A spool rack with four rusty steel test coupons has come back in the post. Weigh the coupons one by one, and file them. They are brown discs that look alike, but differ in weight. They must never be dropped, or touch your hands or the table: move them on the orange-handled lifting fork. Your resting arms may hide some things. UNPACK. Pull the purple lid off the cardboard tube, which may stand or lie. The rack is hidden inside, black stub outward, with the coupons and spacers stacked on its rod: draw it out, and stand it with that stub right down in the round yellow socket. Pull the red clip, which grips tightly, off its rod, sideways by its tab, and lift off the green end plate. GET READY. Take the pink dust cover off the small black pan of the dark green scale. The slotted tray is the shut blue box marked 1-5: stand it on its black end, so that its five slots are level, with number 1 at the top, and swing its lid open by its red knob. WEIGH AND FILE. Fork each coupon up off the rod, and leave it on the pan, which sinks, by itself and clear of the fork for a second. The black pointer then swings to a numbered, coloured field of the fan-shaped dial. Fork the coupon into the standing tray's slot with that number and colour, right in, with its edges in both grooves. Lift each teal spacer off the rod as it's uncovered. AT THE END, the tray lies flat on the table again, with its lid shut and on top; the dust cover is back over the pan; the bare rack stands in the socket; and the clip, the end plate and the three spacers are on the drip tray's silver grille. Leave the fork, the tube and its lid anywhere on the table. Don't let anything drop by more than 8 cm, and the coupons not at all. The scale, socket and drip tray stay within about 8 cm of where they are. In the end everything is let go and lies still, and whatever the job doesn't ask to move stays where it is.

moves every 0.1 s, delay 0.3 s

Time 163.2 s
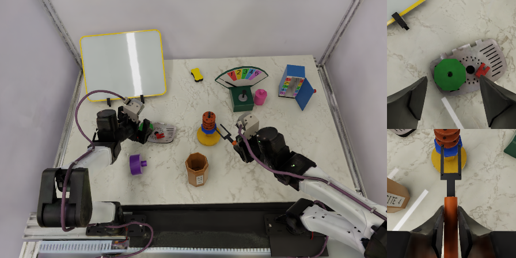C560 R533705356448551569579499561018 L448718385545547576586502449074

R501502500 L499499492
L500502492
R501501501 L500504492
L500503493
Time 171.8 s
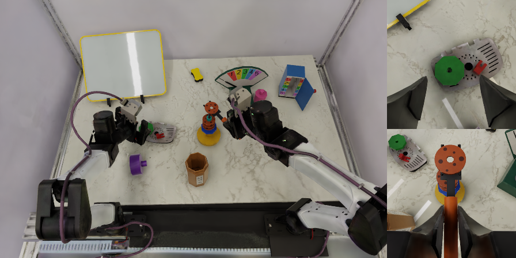C560 R525689372444544570579501562018 L447715382544546577586503449074

R518503529504507500490
R519512531503509500490
R519517532502510499490
R522521535501512499490
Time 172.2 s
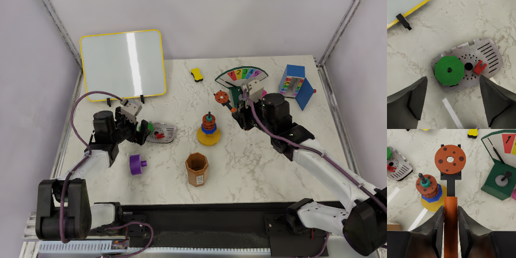C560 R533687379449540576583501556018 L447715382544546577586503449074

R525528536500514499490
R527530536499515499490
R527529534499515499490
R525531530498513499490
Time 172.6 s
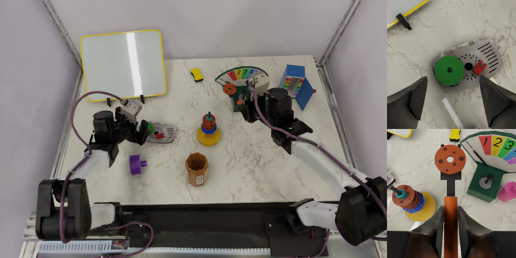C560 R539690388456539581588501547018 L447715382544546577586503449074

R521530525497511499490
R517526520497509499490
R513522516498507499490
R510517514498506499490
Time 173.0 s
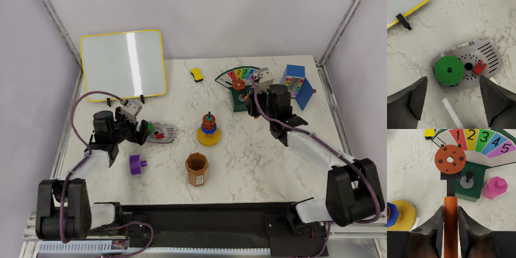C560 R547698398468541586594500534018 L447715382544546577586503449074

R507511511500504500490
R505510508499503500490
R503510506
R502512505498502499490
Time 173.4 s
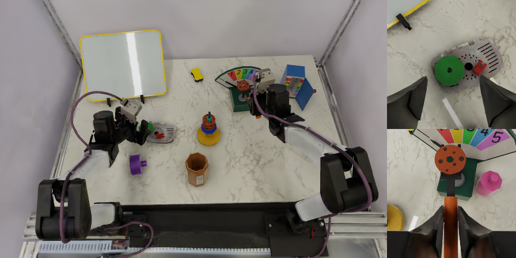C560 R551705402475544586596500528018 L447715382544546577586503449074

R502515505497502499490
R503517505496502499490
R503516505497502499490
R503512504498502499490
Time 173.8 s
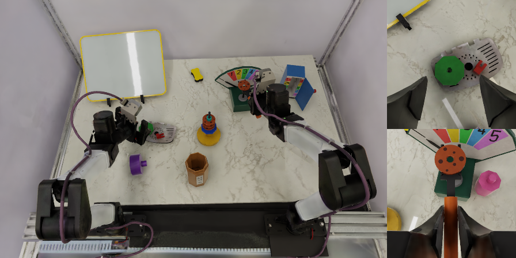C560 R551706403475545586596501527018 L447715382544546577586503449074

R502509503
R502506503
R502506503
R501506502
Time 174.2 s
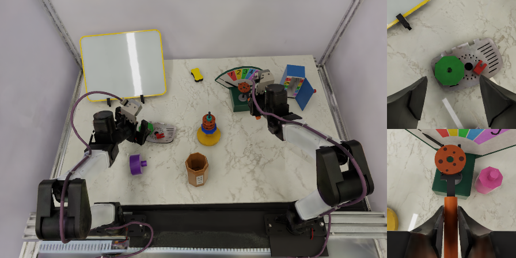C560 R552708404476547585596501527018 L447715382544546577586503449074

R501506502
R501506502
R501505501
R500503500
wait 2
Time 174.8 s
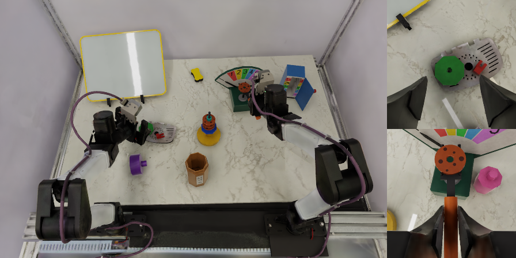C560 R552710404477547585597500525018 L447715382544546577586503449074

hold
hold
hold
R500505499498499500490 L501503494498500500500
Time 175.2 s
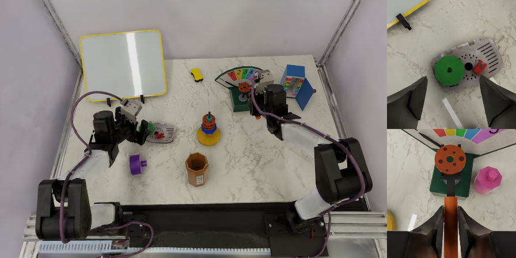C560 R552710404478547585597500525018 L447715382544546577586503449074

R500509499497500499490 L501506489496500500500
R500514499496500499490 L503504476495500500500
R500517499495500499490 L504503464494500500500
R500518499495500499490 L508498456495499500500
R500516499495499499490 L510495455495497500500
R500515498496499499490 L518493458495497500491
R500514498496499499490 L522493460494496500491
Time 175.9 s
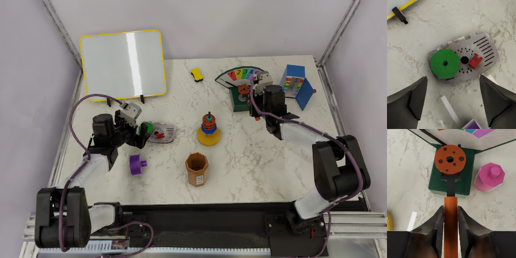C560 R552713404478550584597500525018 L447715377544546577586503449074

R500511498497499499490 L515499471494495500493
R500509498497500499490 L517499478494495500494
R501506498 L519496484496495500494
R501505498 L520495487497496500500
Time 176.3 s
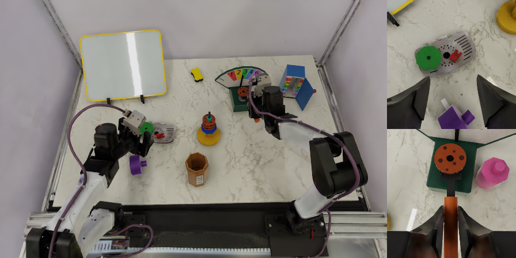C560 R552717404478552582597500525018 L456707365547543577584504446065

R501505498 L526485491500498499493
R500505498 L527477498502496498494
R500505498 L529473502503497497500
R500504498 L536473504502499497493
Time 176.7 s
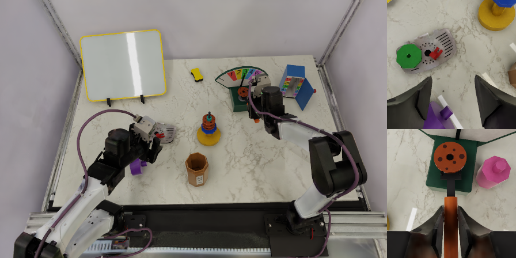C560 R552717404479553582597500525018 L464708360549547574583502444058

R500503498 L536475507502499497493
R500502498 L540474510503501497495
R501502498 L530475509504500497500
R501501498 L530474513504500496493
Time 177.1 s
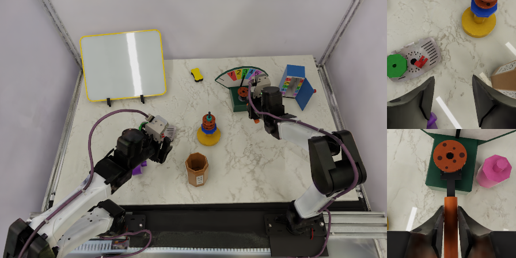C560 R552718404479553582597500525018 L474704359551548572581502441048

L533474516504500496493
L536475517503501496495
L540476520503502496500
L539475523503502496500
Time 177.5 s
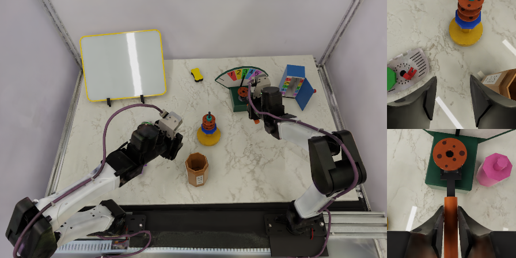C560 R552719404479554581597500525018 L484701361554548569578502438041

R500498501 L535476522504501496500
R499498501 L536477525504502496500
R500498501 L536479526503503496500
L533479526503503496500
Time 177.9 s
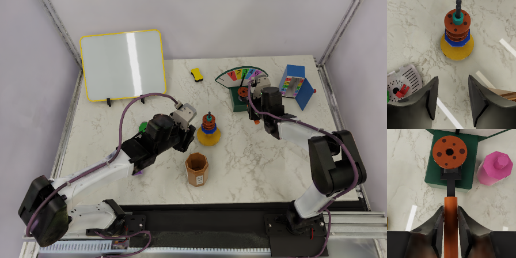C560 R552719404479555581597500525018 L495699367556549567576502435041

L530480527504503496500
R499498501 L524480525504502495500
L522480524505502495500
L519481523505501496500
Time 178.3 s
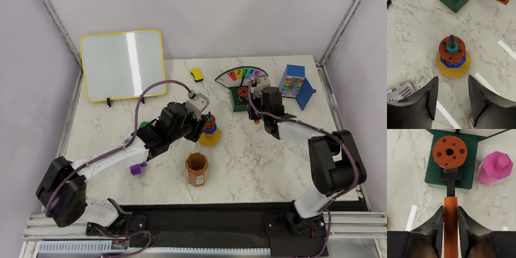C560 R552719404479555581597500525018 L504698374557549565575501434041

L514481521505501496500
L510482516505501496500
L507486513504501497500
L505490510504500498500
